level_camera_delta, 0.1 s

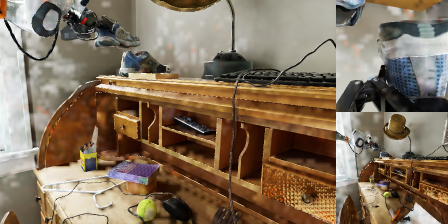R -262 -155 1030, 49 30 82, -86 2 51, 71. Camera 453, 0 18 98, 100 -1 0

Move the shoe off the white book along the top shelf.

R484492530505501499461
